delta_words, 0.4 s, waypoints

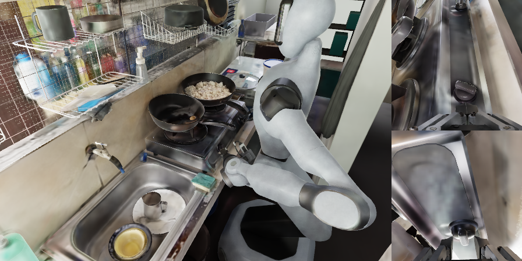R 295 777 1242, -87 32 -37, 47 74 -48, 29. L 133 749 901, -6 44 90, 56 76 -33, 0. Camera 998, 0 57 82, 100 0 0

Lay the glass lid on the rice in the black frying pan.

R right 23 up 13 away 9 tipaway 1 open 1 L right 0 tipaway 0
